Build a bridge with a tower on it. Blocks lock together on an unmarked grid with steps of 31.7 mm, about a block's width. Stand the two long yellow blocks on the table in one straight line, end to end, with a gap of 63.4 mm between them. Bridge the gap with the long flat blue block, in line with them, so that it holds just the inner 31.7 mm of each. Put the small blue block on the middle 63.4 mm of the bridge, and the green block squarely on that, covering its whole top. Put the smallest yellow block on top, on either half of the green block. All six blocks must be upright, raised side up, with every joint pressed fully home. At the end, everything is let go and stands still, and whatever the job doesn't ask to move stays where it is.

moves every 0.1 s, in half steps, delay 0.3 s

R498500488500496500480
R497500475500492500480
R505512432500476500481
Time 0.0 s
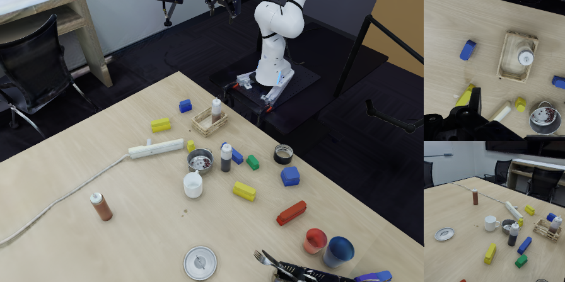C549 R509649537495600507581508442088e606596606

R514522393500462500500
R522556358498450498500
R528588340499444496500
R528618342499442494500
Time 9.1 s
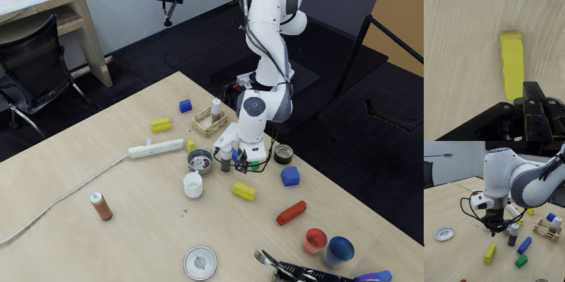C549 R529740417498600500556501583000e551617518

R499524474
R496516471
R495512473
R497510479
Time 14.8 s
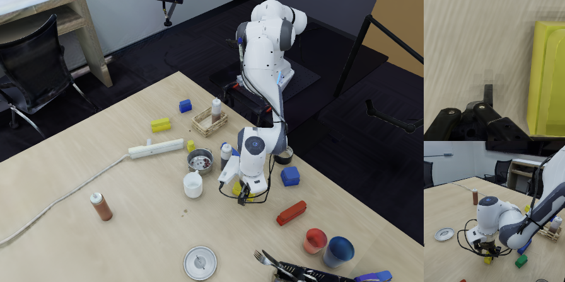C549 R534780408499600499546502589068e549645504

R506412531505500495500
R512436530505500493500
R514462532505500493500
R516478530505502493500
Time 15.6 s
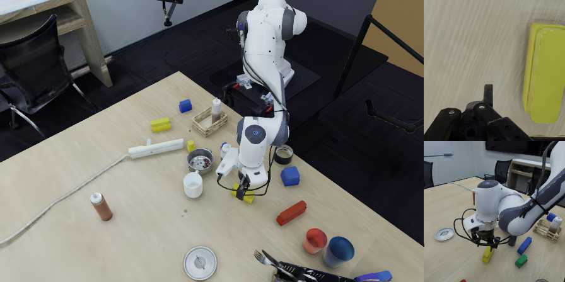C549 R531766406497600497546504589068e549637507

R511484524503500494500
R508484519
R502490512
R501496508
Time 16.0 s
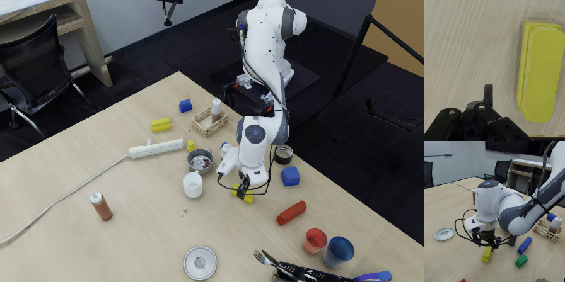C549 R532765407498600498546502589068e549636507

hold
R501504496
R501506494
R499504494
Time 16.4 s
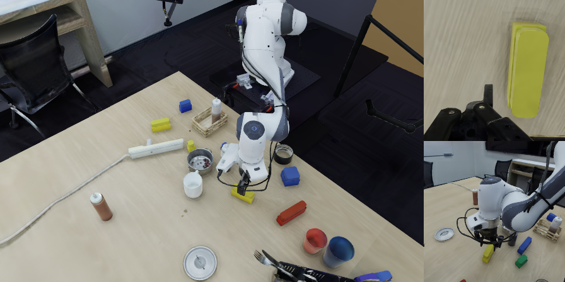C549 R533763410500600499546501589068e548633509

R499504494
R499504494
R499504494
R499504494
R499504494
R499504494
R499504494
R499504494
R499504494
R499504494
R499504494
R499504496
R499502496
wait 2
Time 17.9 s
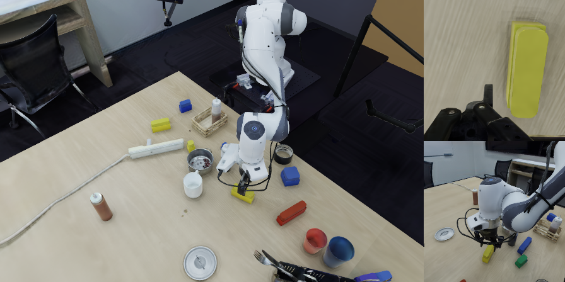C549 R533764410500600499546501589068e548633509

hold
hold
hold
hold
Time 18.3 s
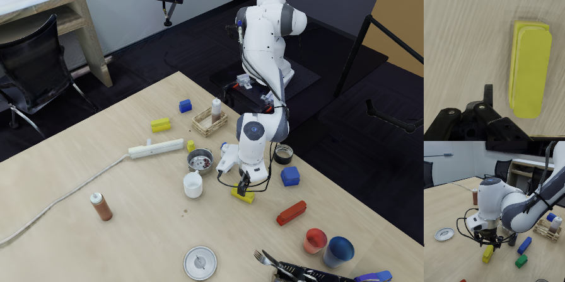C549 R533764409500600498546501589068e548634509

hold
R500506498502506500500
R501510496502510500500
R499530496502510500500
R498546498502510502500
R498560498502508502500
R499568496502506502500
R499560496
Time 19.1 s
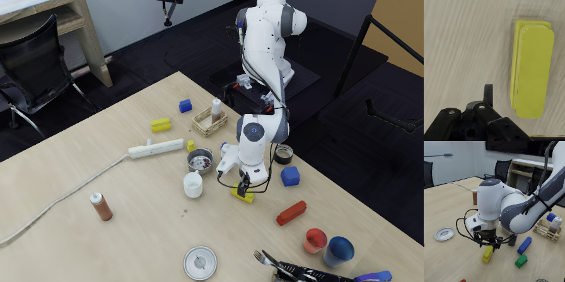C549 R533765409500600499547501588068e548635508

R498550498
R496530498
R496516499
R494504499
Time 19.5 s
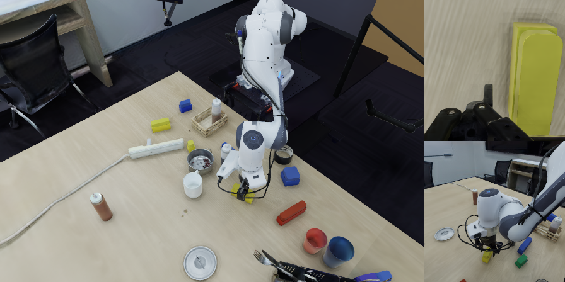C549 R534775410501600500548499588068e548641506

R494498499
R496498498
R496498499
R496498499
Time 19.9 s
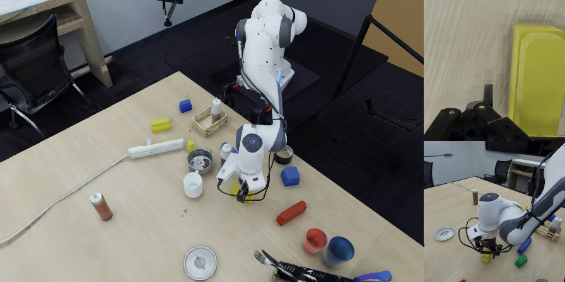C549 R534778410501600500548499588068e548643505

R496498499
R496498499
R496498501
R496498501
R496498501
hold
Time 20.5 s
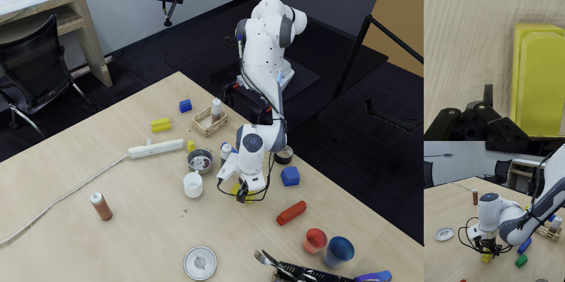C549 R534778409500600500550500587068e548643505

hold
hold
hold
R500498502500500498460
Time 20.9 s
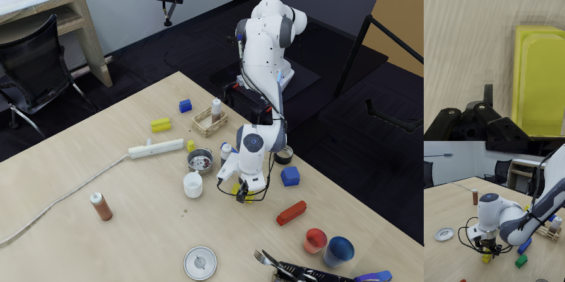C549 R533778409499600500550501587068e548643505

R500498502500500498460
R500498502500500498460
R502498502500500498460
R502496502500500498465
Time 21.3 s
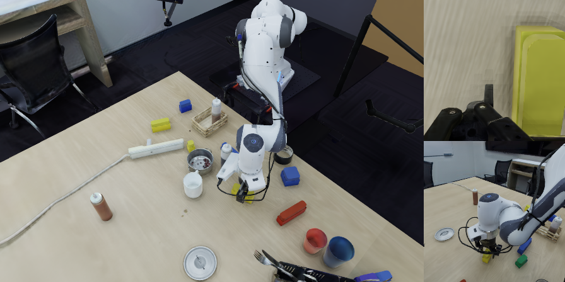C549 R533778409499600500550501587059e548643505

R502496502500500498469
R502496502500500498469
R502496502500500498469
R503486506
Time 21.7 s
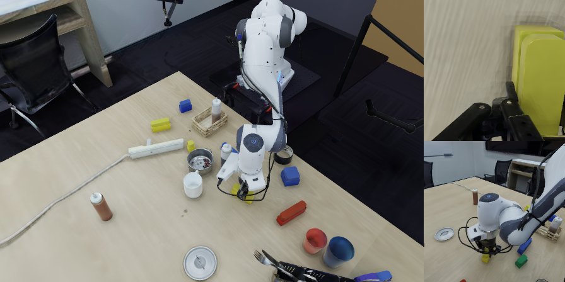C549 R533778409499600500550501587032e548643505

R505478511
R507438511
R508400513
R507354521502502498490
R504324529502504498490
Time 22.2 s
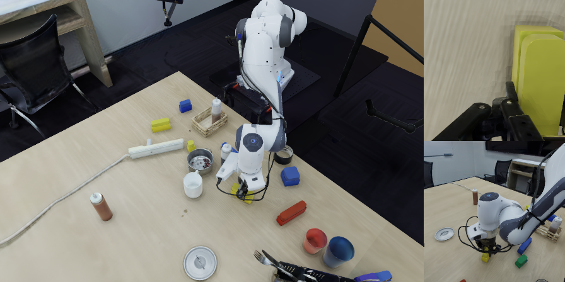C549 R533777409499600499550501587032e548642505

R490312559502520498490
R479316586502534496490
R461336620503552494490
R450356641503562494490
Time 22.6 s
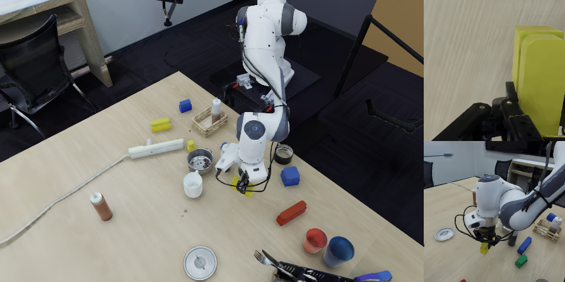C549 R531758408498600498551503586032e549631510

R435384659503574494490
R429406666502582496490
R422438670502586496490
R420462667501590496490
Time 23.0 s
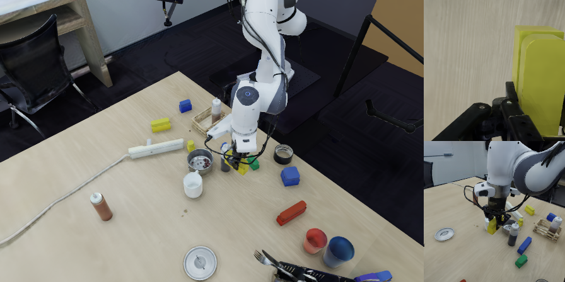C549 R523732420498600499571502571032e550612524

R419482665499590496490
R419492661496592498490
R418498657496592499490
R416496653494592499490
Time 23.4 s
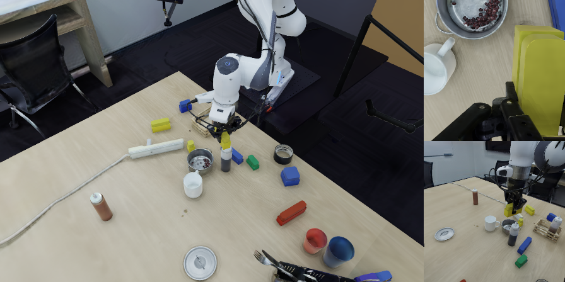C549 R508722444499600501594501534032e552600539

R415496648494592499490
R413494644494592499490
R413512644494590499490
R413530642494590499490
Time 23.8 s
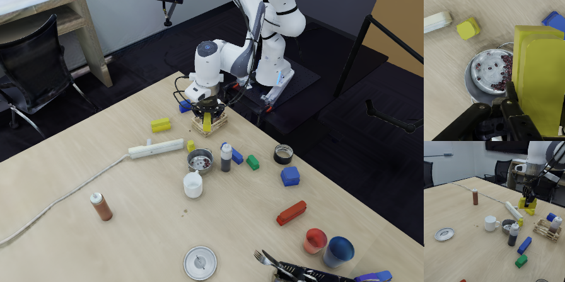C549 R492723469499600503599501488032e553595549

R416558639494588499490
R416578635494586501490
R418598625494582501490
R417614616496580499490
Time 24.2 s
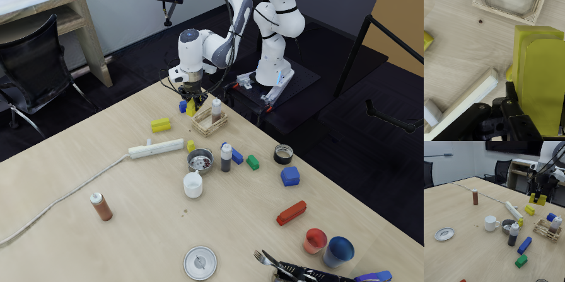C549 R477726492500600502583502445032e551593555

R428626592498566500490
R437630571500552500490
R453630534500534502490
R465628510500522502490
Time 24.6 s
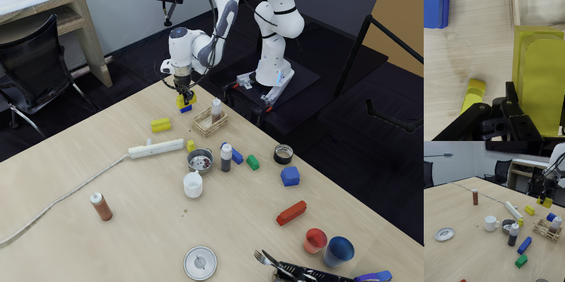C549 R466738514500600500554500416032e544596556

R473624493498512502490
R478624485498508502490
R478612485
R477604487
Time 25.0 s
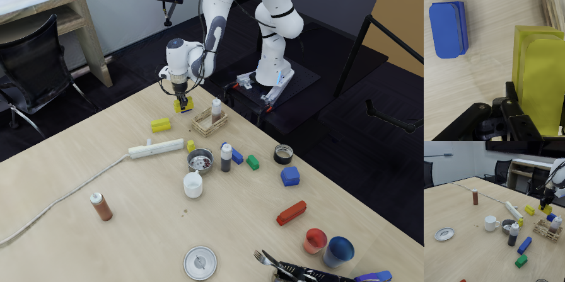C549 R462755523500600501539501408032e533604550

R479582491
R483564492
R485542494
R487526492
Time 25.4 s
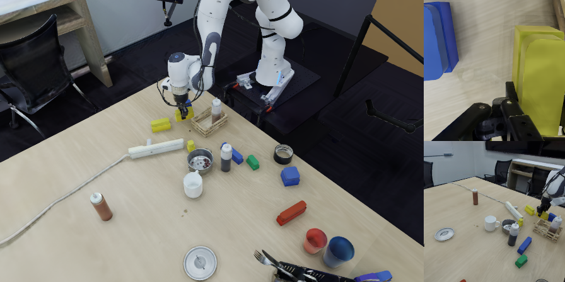C549 R462771522500600501536501407032e525613545

R487516492
R487510492
R487510492
R487510494
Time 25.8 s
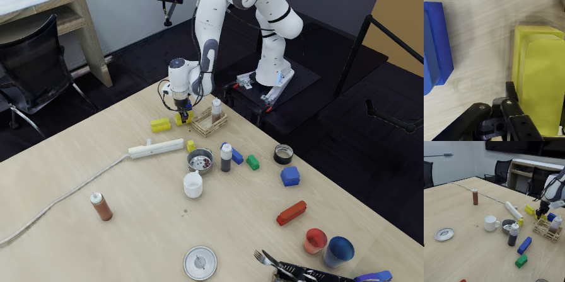C549 R462776522500600502536501407032e521617544

R487510494
R488510497
R490510497
R494508497
R498504498
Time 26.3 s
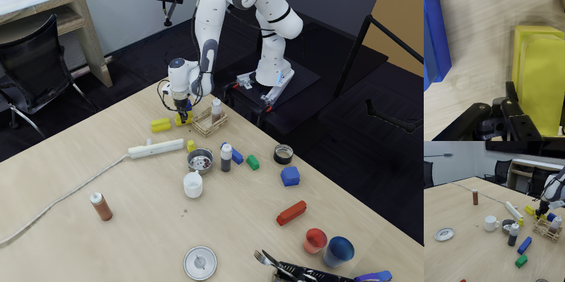C549 R461777522500600500536500407032e521618544

hold
hold
hold
R502502500500500498535
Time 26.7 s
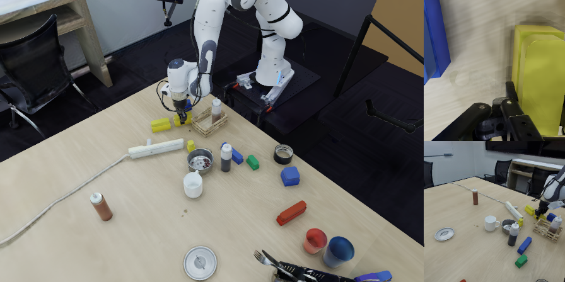C549 R460777521500600500536500407032e520619544

R502502500500500498535
R502502500500500498535
R502500500500500500525
R504486502500500500513
R507474505
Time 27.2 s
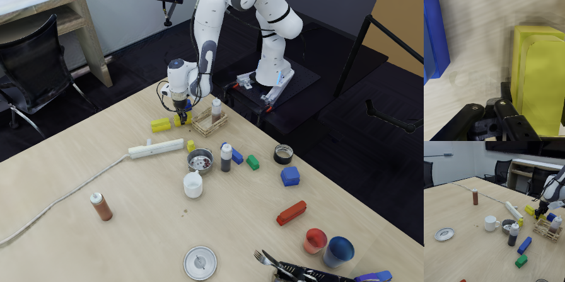C549 R460778521500600500536500407047e520619544

R505440505
R507406505
R501382504
R501368504
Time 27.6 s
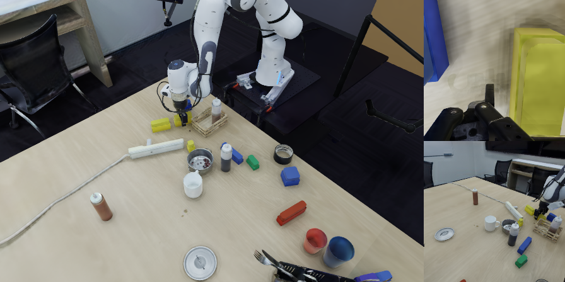C549 R460778521500600500536500407066e520619544

R474388495502502498500
R448414483
R415448471506506499500
R388474464506508499500
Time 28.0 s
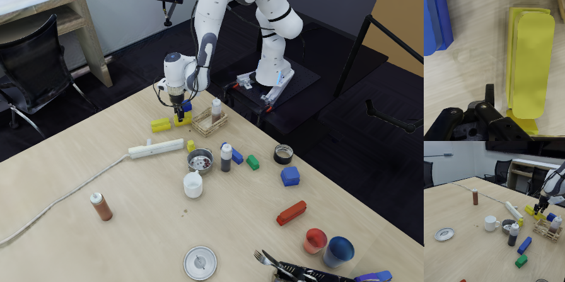C549 R456767519499600498535498407066e524614546

R389496466508508499500
R397514471508508499500
R431526487510506499500
R458528499510506501500
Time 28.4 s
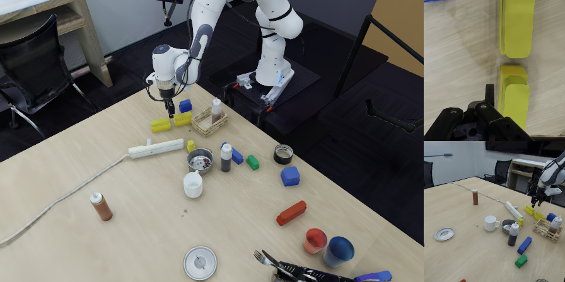C549 R445757514500600496534496406066e525612547

R479518507510504501500
R491504511508504501500
R493492511508504501500
R495486511508504501500
